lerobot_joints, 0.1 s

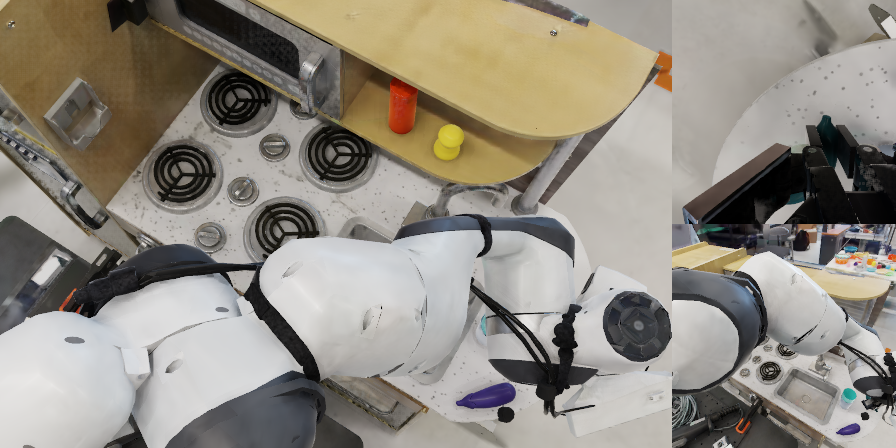R joints -20 75 -23 -67 41 140 -108, 614 -434 71, 12 -1 -99, -77 63 -10, 18. Camera 287 -270 1078, 29 19 -94, 56 -83 0
{"j1.pos": -20.1, "j2.pos": 74.7, "j3.pos": -22.8, "j4.pos": -66.8, "j5.pos": 40.9, "j6.pos": 140.3, "j7.pos": -108.3, "grip.pos": 21}

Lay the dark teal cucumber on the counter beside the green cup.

{"j1.pos": -21.9, "j2.pos": 80.7, "j3.pos": -22.4, "j4.pos": -59.3, "j5.pos": 41.1, "j6.pos": 140.9, "j7.pos": -107.4, "grip.pos": 0}
